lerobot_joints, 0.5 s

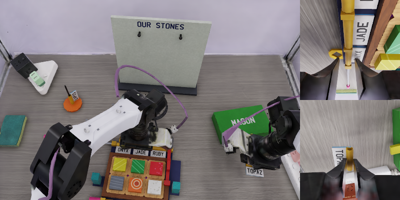R joints -3 85 65 -68 -18 -85, 252 -299 118, 4 30 -95, 99 -12 0, 12. L joints -39 134 108 -66 -3 58, 356 72 29, 1 6 -100, -99 11 0, 26. Camera -11 2 861, 54 -1 -84, -1 -100 1
{"right_j1.pos": -3.2, "right_j2.pos": 84.9, "right_j3.pos": 64.6, "right_j4.pos": -68.0, "right_j5.pos": -17.5, "right_j6.pos": -85.5, "right_grip.pos": 13, "left_j1.pos": -38.7, "left_j2.pos": 134.1, "left_j3.pos": 108.3, "left_j4.pos": -65.9, "left_j5.pos": -3.4, "left_j6.pos": 57.8, "left_grip.pos": 30}

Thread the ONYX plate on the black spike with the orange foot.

{"right_j1.pos": -3.2, "right_j2.pos": 84.9, "right_j3.pos": 64.6, "right_j4.pos": -68.0, "right_j5.pos": -17.5, "right_j6.pos": -85.5, "right_grip.pos": 0, "left_j1.pos": -38.7, "left_j2.pos": 134.3, "left_j3.pos": 107.0, "left_j4.pos": -64.9, "left_j5.pos": -3.4, "left_j6.pos": 58.4, "left_grip.pos": 30}
